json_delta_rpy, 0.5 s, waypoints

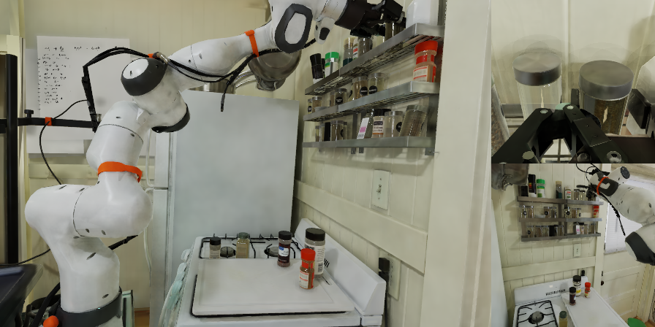R 702 -174 823, 94 -29 -18, -29 -96 0, 51. Camera 71 -607 484, 43 90 -7, 90 -43 6

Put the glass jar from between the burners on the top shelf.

{"arm": {"position": {"x": -44.2, "y": 15.1, "z": 8.6}, "rotation": {"roll": 0.0, "pitch": -0.2, "yaw": 0.5}}}
